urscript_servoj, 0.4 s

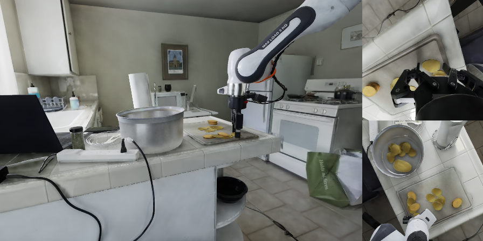R joints -12 13 9 -120 -3 133 -37, 577 -28 11, 0 1 -100, -57 82 1, 76. Camera 219 692 243, 67 -71 -21, -73 -68 -3
servoj([-0.2036, 0.2188, 0.1558, -2.0965, -0.0444, 2.3253, -0.6446])
rq_move(34)

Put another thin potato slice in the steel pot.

servoj([-0.1997, 0.2155, 0.1520, -2.1201, -0.0674, 2.3402, -0.6370])
rq_move(93)
